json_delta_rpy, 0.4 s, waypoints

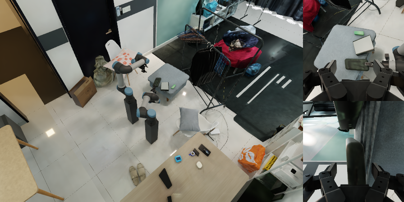R 597 336 388, 89 45 0, 0 0 -100, 66. L 443 365 870, 63 -29 -72, -74 -52 -43, 70. Camera -817 -1176 2728, 39 45 -80, 75 -66 0

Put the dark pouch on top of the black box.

{"right": {"position": {"x": 18.7, "y": 6.1, "z": 0.1}, "rotation": {"roll": 0.0, "pitch": 0.0, "yaw": -0.1}}, "left": {"position": {"x": -0.3, "y": 0.1, "z": -0.1}}}
